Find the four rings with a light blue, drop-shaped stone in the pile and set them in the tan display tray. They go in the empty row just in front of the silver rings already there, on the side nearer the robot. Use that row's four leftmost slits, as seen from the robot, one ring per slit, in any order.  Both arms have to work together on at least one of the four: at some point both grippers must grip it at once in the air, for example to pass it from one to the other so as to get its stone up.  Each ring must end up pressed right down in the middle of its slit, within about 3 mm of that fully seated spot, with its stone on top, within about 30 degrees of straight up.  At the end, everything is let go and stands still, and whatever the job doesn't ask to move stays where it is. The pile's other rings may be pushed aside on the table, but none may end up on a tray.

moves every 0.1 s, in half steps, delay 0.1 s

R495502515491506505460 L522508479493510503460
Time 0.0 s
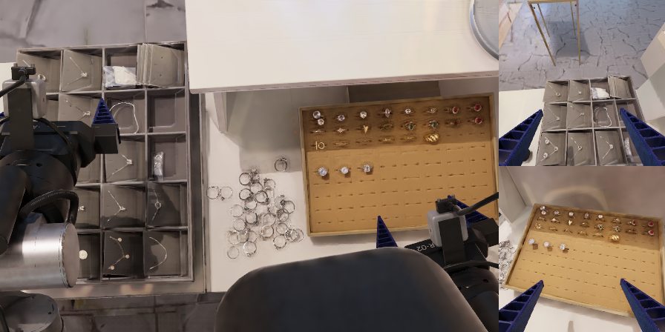C577 R562753293478558578596498528104e592690180 L441723325498558581600502501104e446718217

R491504529480510509460 L542518458487520506460
R490494537484508509460 L542518458489518506470e451490475
R493492531486510508460 L545520465489518506489e445486480
R492494523482512509470 L557526465486522508500
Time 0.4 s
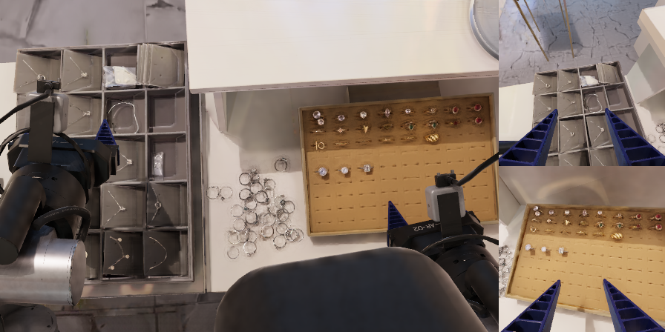C577 R561754298480568571598507520042e592697187 L450726317506565576599506488062e441717215

R490492521484510509486e522536559 L554524469487520504500
R495492519484510509500e532530562 L553524473487520506500e471490505
R493494515480508509500 L558528471485522506500e465488512
R493492515483508507500 L555524475487522506500
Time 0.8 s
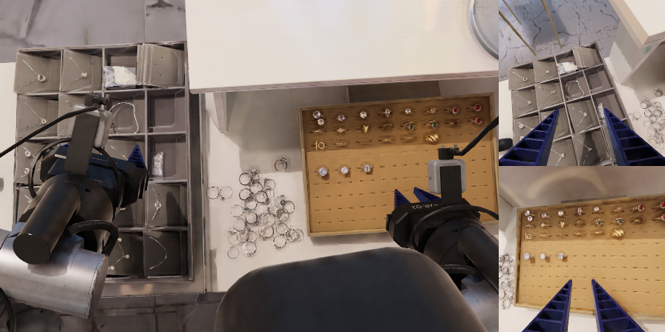C577 R559754300480576561598517510028e594704198 L461732311514573567596507472061e437715216

R494490513485508508500 L553526477487520506500
R492492509482510509500 L559530476487522506500
R497494508483510507500e515516557 L554528479489520506500e488494522
R497494506482510509500e519510558 L554530479487518506500e485492528
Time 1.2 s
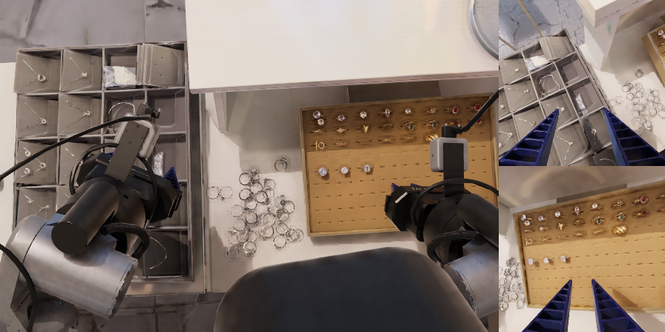C577 R558753302479583552597524501028e594710210 L473737306520579558591508458061e435715220

R499494504480510509500 L557532475486522508500
R499494506483510507500 L552530478487520506500
R497494504483510507500 L552532478487520506500
R496494499480512509500e522498552 L559536478487522506500e500492538
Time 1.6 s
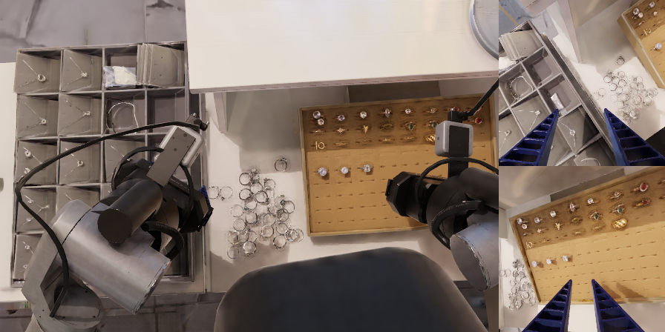C577 R557752301478588542595529490028e596711221 L483743302523585547583507445061e435714226

R496494501482510509500e532492548 L554532481487520504500e493488539
R500496498483508507500 L547534484487520506500
R498494498480510509500 L550538482487520506500
R498494500483510507500e526488541 L550538480487520506500
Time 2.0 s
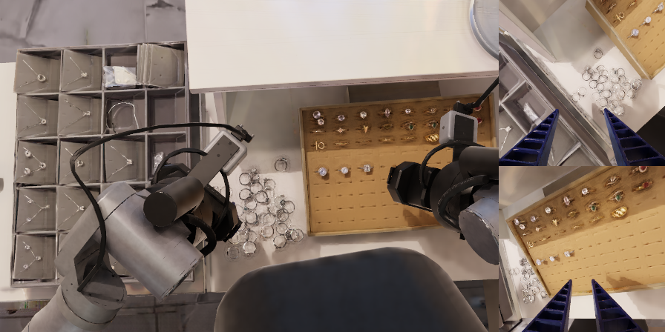C577 R556751300475591532592533480028e599711229 L493750298526589537576505435061e436712232

R498494500485510508500e537480535 L535536486489516506500e498488536
R501496496487506504500 L524534490491514505500e488484534
R500498498491504503500 L513528496495510505500
R500498500493504503500e530480517 L513522494495508503500
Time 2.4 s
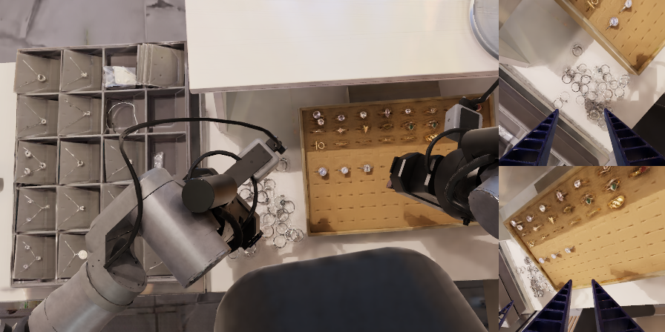C577 R556750300472593524589534471028e603709235 L499757295527592527568502427061e437711238

R500498500493504503500e539474519 L515518496496508501500
R502500498494502501500 L513514498496506501500e492488521
R500500498 L509512497498504502500e488486522
R500498500496502501500e528478513 L504510501498504502500
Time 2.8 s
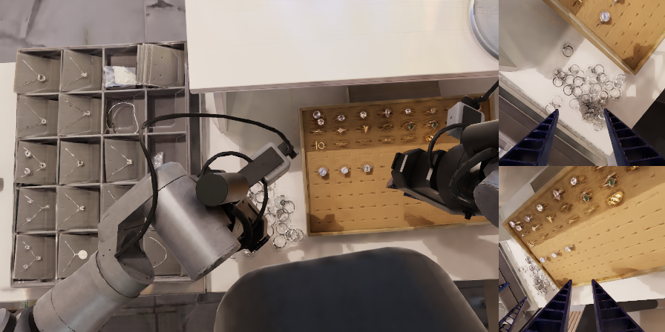C577 R555750299471593520588535467028e608705238 L502760294527593523564501424061e437710240

Re538470515 L505510497
R501498496489506504500 L504504501
R495494491478512510500
R498494498482510509500e522476526 Le490488512
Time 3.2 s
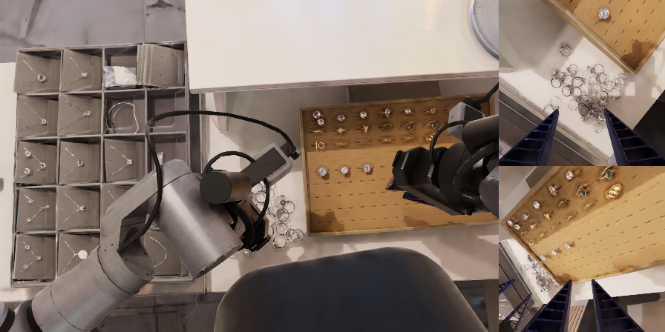C577 R555749298468594515585535461028e612702241 L502761294527594522564500423061e437709242

R500498502493504503500e526474517 Le488488512
R504502501
hold
hold
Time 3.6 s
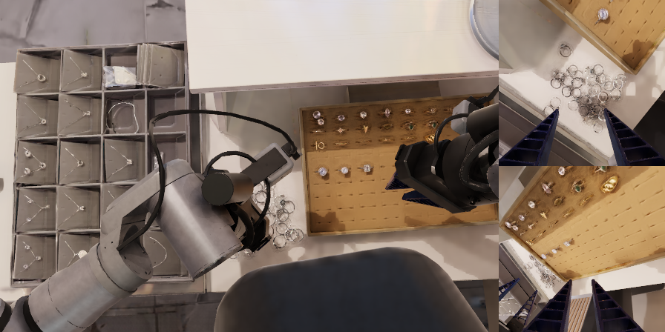C577 R555749298466594511583535457028e614699244 L503761294527594522563500423061e436708243

hold
hold
hold
Le482480521
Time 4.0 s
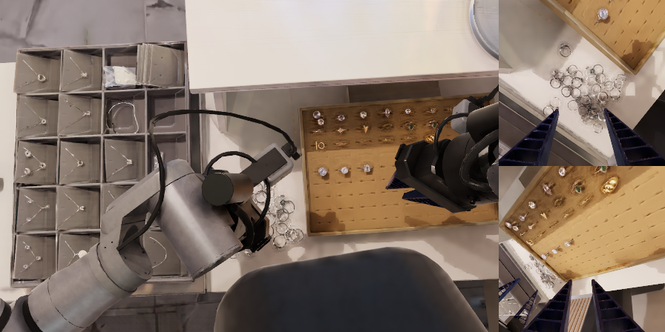C577 R555749298466594511583535457028e614699244 L503761294527594522563500423061e435707244

Le467462537
L495500503e464454545
Le468448547
Le467440551
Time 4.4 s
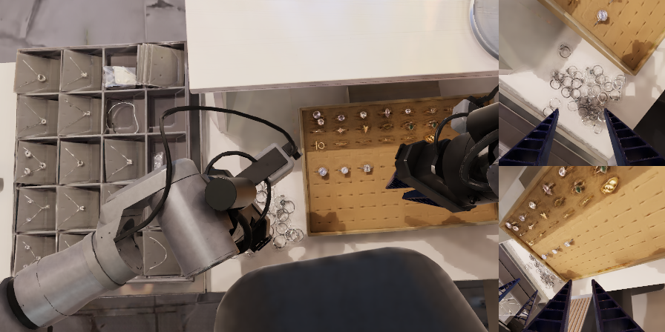C577 R555749298467594511583535457028e614699244 L503761294527594522563500422061e430702249

L496502497e469432553
L494502499e472426556
L492502499
L490502500
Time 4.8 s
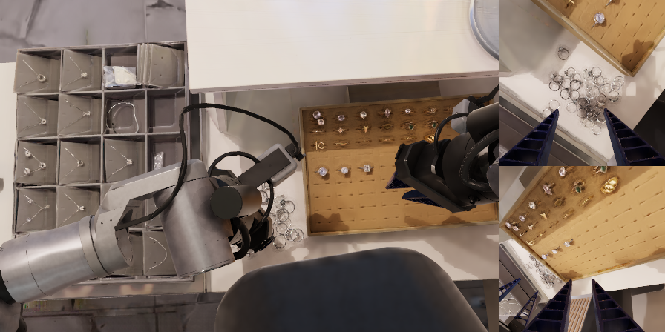C577 R555749298467594511583535457028e614699244 L504761295527594522562501422061e427693256

L494502497
L496500499
hold
hold
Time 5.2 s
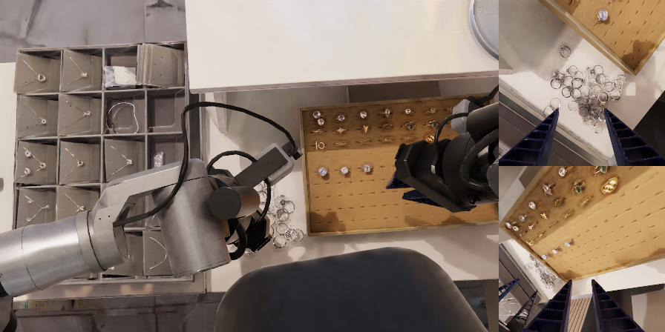C577 R555749298467594511583535457028e614699244 L503761294527594522563500423061e425690258

hold
hold
hold
hold
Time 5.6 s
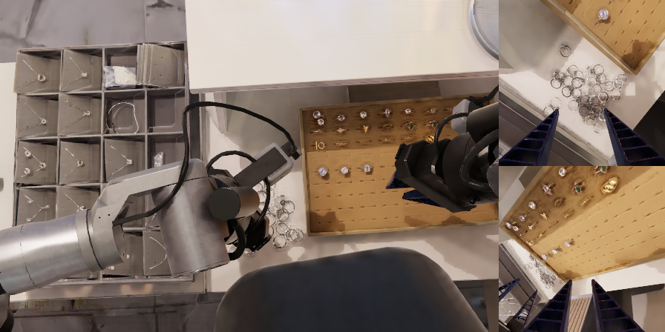C577 R555749298467594511583535457028e614699244 L503761294527594522563500423061e426690259

hold
L502508488497502506460
L506514479492502509460
L507524481492500509466
L502526490494500509485
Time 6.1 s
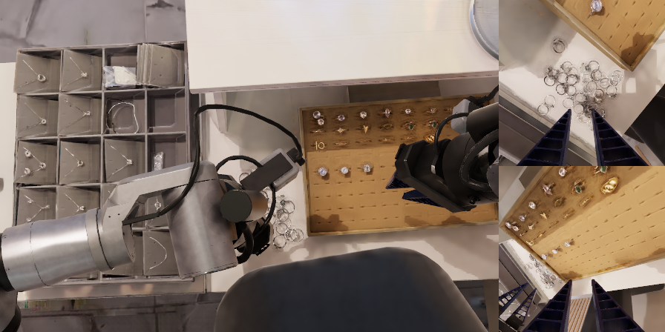C577 R555749298467594511583535457028e614699244 L504763292524595519563500422024e428690260

L499524492495500507494
L501514496
L500512498497500504500
L502514498
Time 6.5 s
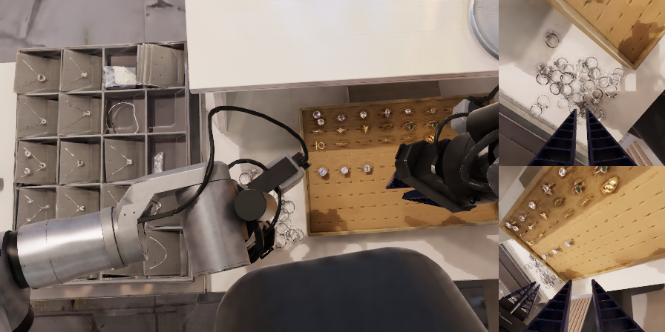C577 R555749298467594511583535457028e614699244 L504767290520597516563500422014e431692261

L502514498497500504500
L502514500497500506500
L500514500
L500512500497500504500
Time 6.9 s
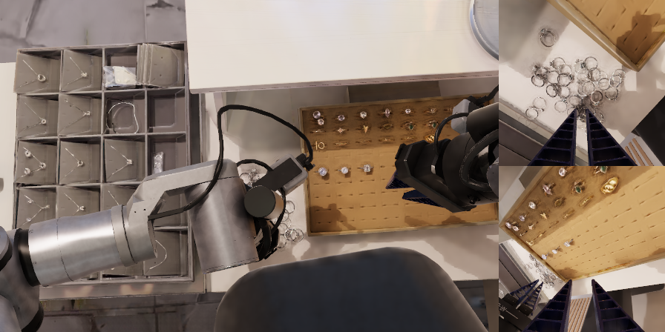C577 R555749298467594511583535457028e614699244 L504770290517597514563500422014e433692262

L500508500
L502504498
hold
hold
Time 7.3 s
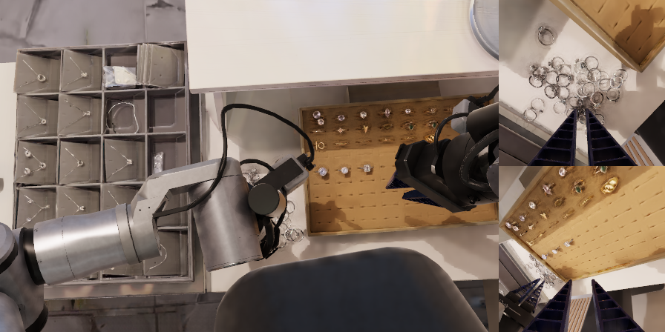C577 R555749298467594511583535457028e614699244 L504771290517598514563500423014e434693262

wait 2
L498510502
L498516502
L500518498
L502510498
L502508498
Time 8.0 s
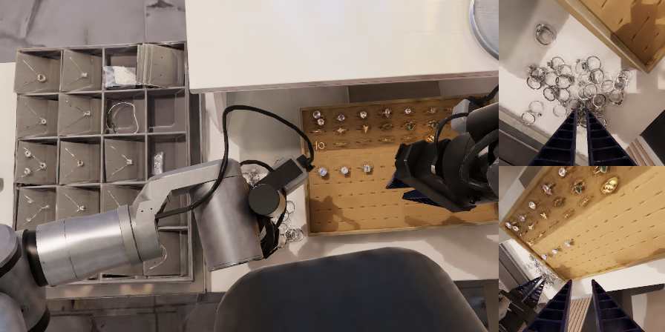C577 R555749298467594511583535457028e614699244 L504773291516598514563500423014e435693262

L504510501
L502512500
L502512500
L502512498
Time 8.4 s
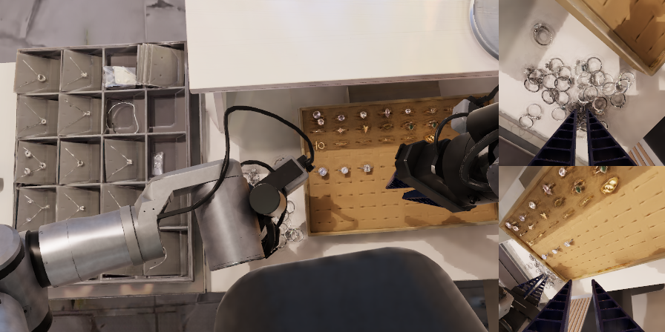C577 R555749298467594511583535457028e614699244 L504775291516598514563500423014e435694261

L502508498500502500495
L502504498500500500495
L502502498498500500495
L503502496498500500495
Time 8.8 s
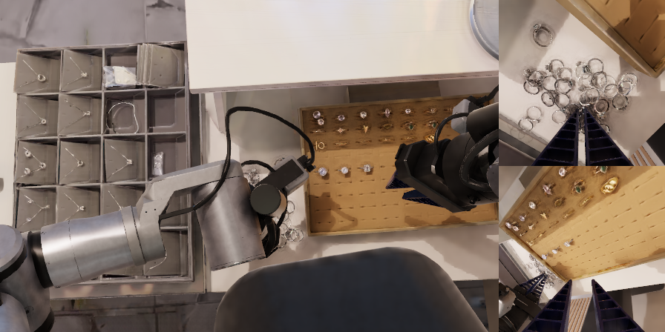C577 R555749298467594511583535457028e614699244 L505776291516598514563501422007e436694261

L501502494498500500495
L501502494
L501502494
L501502494
L501502494500500500507
L501502494
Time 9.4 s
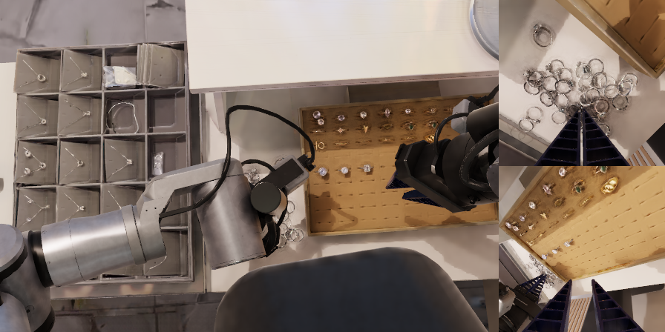C577 R555749298467594511583535457028e614699244 L505776291516598514563501422005e436694261

L501502496
hold
hold
R485498495499508508500 L499488496
R471496491497516516500 L495474495
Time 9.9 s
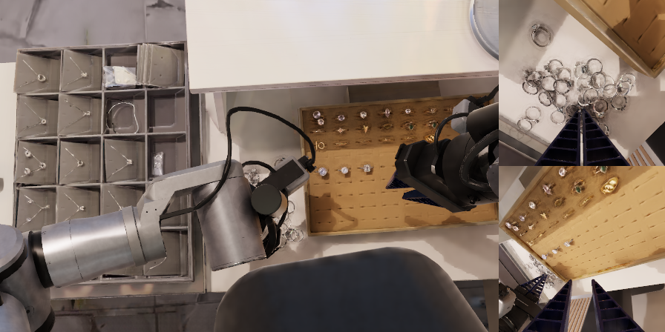C577 R554749298466593511582535456028e614699243 L505776290516598514563500422005e435694261

R462496487495518519500e503502472 L498466502504488490500
R461496489495518519500e504500474 L502464511510478479500
R464498488497518518500 L507466507510474477500
R462498487497518520500 L511466506510474477500
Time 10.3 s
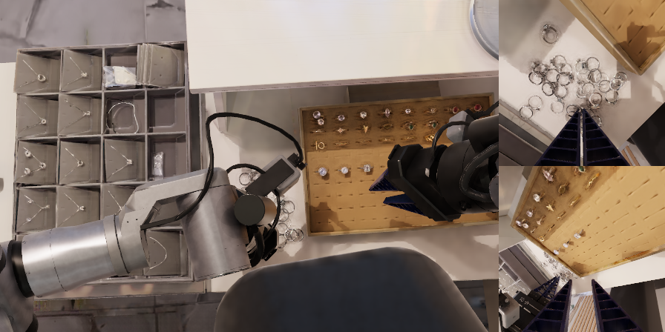C577 R547748297456589514571544444028e614701238 L505770290522596518571497429005e430694258

R463498492497518520500 L517466509510476475500
R463498494495518519500 L515470509510474477500
R461498491495518519500 L516470511510474477500
R461498493497520520500 L519470509508474475500
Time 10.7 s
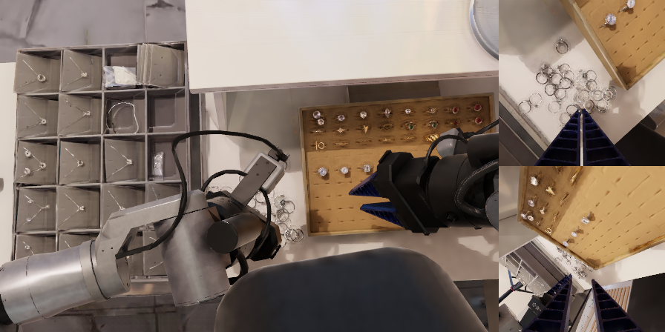C577 R539748295445582518554551433028e609705230 L508764291534589531583487445005e424698249

R463500494497520520500 L516472511510474477500
R463500492495518519500 L518472511510474477500
R461502493495518519500 L520474512508474477500
R460504495497520520500 L522474514508474477500
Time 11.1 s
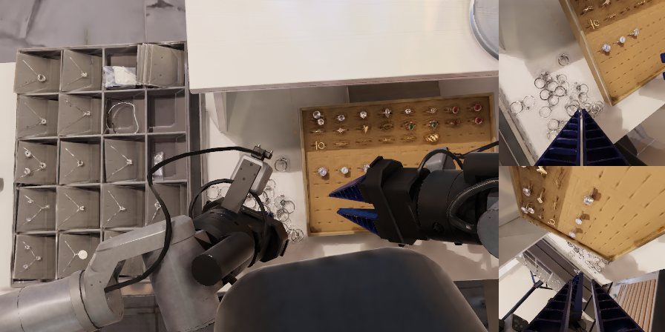C577 R532748294438575523539555426028e604707223 L511760292540582541588477459005e423701242

R462506496495520519500 L524476514510474477500
R464508496495518519500 L524478514510474477500
R478506498496510511500 L515486509507484485500
R484510499497510508500 L510490510504486489500
